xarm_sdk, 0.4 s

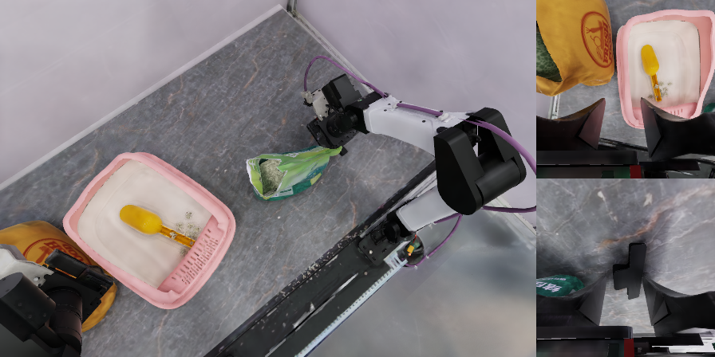R 290 -344 16, 28 1 -96, 0 -100 -1, 60. L 320 282 264, 66 15 -73, 23 -97 0, 55. Camera 147 -2 801, 21 -16 -96, -62 -78 0
right.set_servo_cartesian([289.6, -343.9, 16.0, -179.6, -16.2, 0.1])
right.set_gripper_position(623)
left.set_servo_cartesian([319.5, 282.0, 263.8, 179.7, -42.9, 13.2])
left.set_gripper_position(569)

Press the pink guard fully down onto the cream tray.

right.set_servo_cartesian([286.0, -345.2, 75.1, -180.2, -15.7, 0.0])
right.set_gripper_position(628)
left.set_servo_cartesian([319.5, 282.0, 263.7, 179.7, -42.9, 13.2])
left.set_gripper_position(580)
